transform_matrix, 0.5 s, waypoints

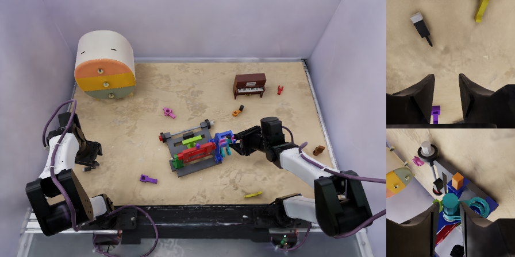R 275 -143 86, 55 48 -68, -67 -24 -70, 30. L 210 370 67, 14 16 -98, 98 -16 12, 35. Camera -162 13 966, 49 -1 -87, -1 -100 0
right matrix: 0.502 -0.668 0.549 0.275 -0.843 -0.238 0.481 -0.143 -0.191 -0.705 -0.683 0.086; gripper: 0.030
left matrix: 0.133 0.981 0.141 0.210 0.975 -0.155 0.160 0.370 0.179 0.116 -0.977 0.067; gripper: 0.035

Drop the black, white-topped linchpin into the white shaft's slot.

right matrix: 0.502 -0.668 0.549 0.275 -0.843 -0.238 0.482 -0.143 -0.191 -0.705 -0.683 0.086; gripper: 0.029
left matrix: -0.155 0.987 -0.035 0.195 0.957 0.159 0.244 0.421 0.247 0.004 -0.969 0.062; gripper: 0.036
